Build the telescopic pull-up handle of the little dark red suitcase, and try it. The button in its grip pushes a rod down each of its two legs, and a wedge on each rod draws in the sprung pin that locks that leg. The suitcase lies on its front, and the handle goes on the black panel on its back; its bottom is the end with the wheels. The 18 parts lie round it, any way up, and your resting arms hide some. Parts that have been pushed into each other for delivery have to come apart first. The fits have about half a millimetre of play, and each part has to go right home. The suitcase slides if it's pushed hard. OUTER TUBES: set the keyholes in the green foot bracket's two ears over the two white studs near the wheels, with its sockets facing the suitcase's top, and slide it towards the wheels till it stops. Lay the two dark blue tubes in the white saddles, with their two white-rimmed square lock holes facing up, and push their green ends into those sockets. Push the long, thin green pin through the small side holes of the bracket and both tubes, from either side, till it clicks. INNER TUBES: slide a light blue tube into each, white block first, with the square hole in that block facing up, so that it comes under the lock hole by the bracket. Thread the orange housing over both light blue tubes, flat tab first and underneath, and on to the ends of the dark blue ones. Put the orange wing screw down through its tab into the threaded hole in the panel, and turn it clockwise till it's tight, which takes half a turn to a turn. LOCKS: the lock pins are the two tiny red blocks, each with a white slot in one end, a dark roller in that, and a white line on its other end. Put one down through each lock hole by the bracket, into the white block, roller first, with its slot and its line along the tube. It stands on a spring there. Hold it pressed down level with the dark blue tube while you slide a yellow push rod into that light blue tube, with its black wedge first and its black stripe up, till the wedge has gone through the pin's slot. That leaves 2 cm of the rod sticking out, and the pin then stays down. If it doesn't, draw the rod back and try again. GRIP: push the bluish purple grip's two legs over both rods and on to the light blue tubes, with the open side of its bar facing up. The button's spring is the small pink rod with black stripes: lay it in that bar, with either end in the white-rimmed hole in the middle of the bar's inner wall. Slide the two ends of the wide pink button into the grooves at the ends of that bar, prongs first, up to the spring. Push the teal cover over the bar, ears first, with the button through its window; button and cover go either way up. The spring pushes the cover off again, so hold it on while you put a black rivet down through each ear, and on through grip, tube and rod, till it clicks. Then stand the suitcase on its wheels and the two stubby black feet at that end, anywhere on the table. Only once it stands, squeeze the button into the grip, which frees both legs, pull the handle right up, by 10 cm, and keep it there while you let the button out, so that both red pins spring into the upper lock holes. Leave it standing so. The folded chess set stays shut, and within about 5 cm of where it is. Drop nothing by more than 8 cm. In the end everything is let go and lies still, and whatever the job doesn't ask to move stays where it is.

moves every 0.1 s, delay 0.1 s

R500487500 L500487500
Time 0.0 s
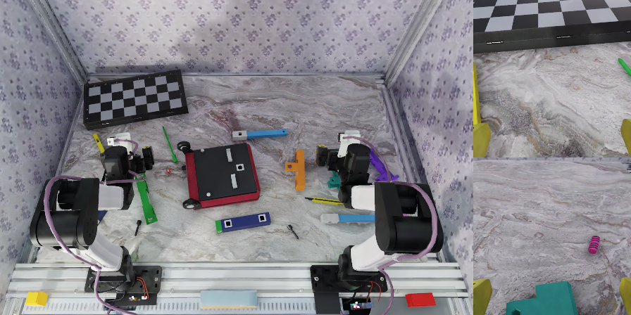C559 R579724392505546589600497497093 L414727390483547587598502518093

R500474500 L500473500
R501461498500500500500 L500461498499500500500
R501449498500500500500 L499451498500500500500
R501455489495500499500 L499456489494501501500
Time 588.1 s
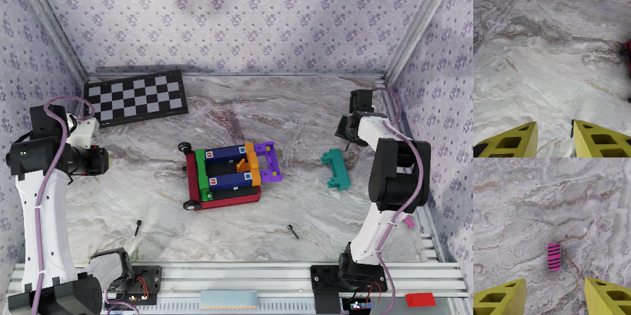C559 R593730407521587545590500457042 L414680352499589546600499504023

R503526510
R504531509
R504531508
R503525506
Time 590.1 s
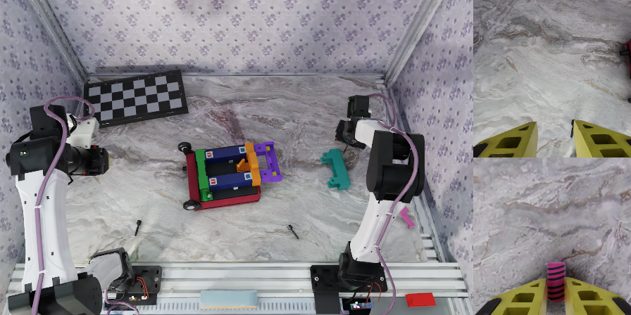C559 R595739410521587546591501458011 L414680352499589546600499504023

R500500500500500500490
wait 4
R499485498499499500490
R498471497499497500490
R491459490498487499490
R484447485498478498490
R473441481499466497490
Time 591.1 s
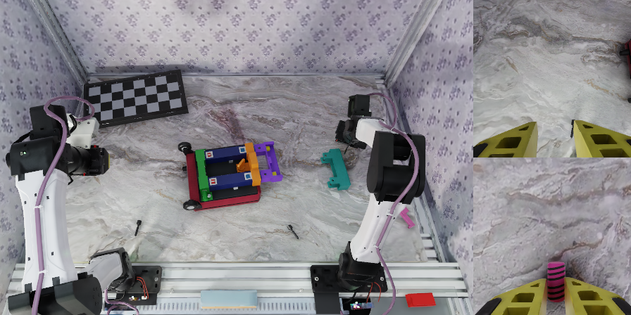C559 R593737408518588543593499464011 L414680352499589546600499504023

R465444478498458496490
R458455472496453496490
R455465467494450496490
R450469465495448496490
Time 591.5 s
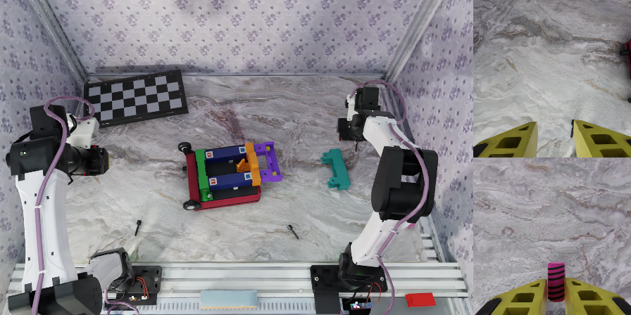C559 R587723404505588547600495499011 L414680352499589546600499504023

R448470464496447497490
R447470464497447498490
R447472463497447498490
R447473464499447499490
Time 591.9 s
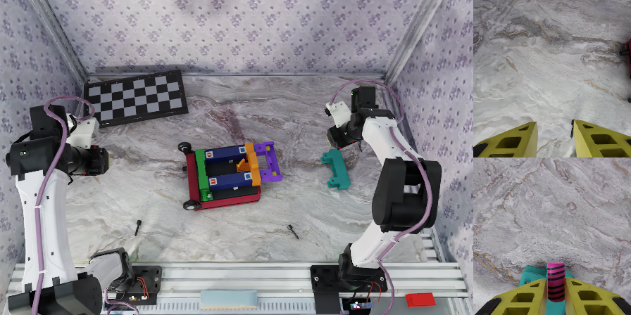C559 R574718395486591539588493547012 L414680352499589546600499504023

R447472466500447501490
R446473466501447503490
R445476467500448504490
R445482467499449506490
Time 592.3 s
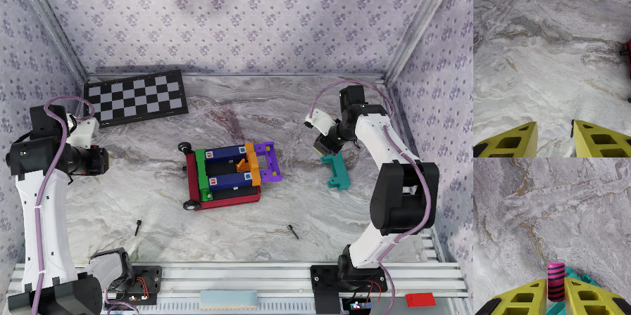C559 R558714386469592525549493587012 L414680352499589546600499504023

R446489467497450507490
R451497470495455508490
R456502471492460508490
R462502476493468508490
